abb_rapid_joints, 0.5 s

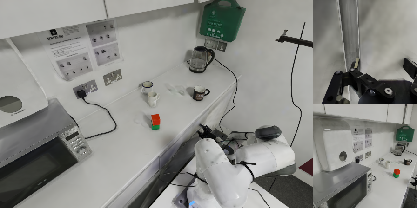R joints 58 -85 -147 -101 60 112 -77, 304 -453 -198, 99 1 17, -17 -1 99, 87. Camera -16 332 770, 54 -51 -67, -70 -72 -1
MoveAbsJ [57.6,-85.4,-147.0,-101.2,60.0,111.9,-77.1], vmax, fine, tool0;
g_MoveTo 87.4;

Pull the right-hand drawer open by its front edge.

MoveAbsJ [55.8,-83.8,-148.5,-102.2,58.8,107.7,-76.4], vmax, fine, tool0;
